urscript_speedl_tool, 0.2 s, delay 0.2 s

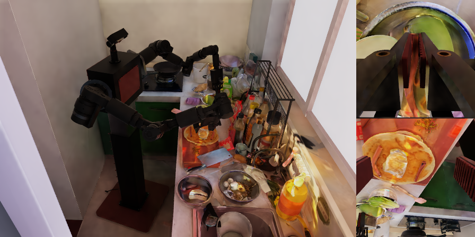R 145 887 1177, -12 87 48, -97 0 -24, 85. L 304 990 1739, 13 98 -15, -78 0 -63, 7. Camera 1084, 0 56 83, 100 0 0

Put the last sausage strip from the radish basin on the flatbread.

speedl(in_tool([0.000, 0.000, 0.000, 0.00, 0.00, 0.00]), a=5) # right
rq_move(1) # right
speedl(in_tool([0.037, 0.031, -0.140, -0.04, -0.03, 0.12]), a=5) # left
rq_move(245) # left
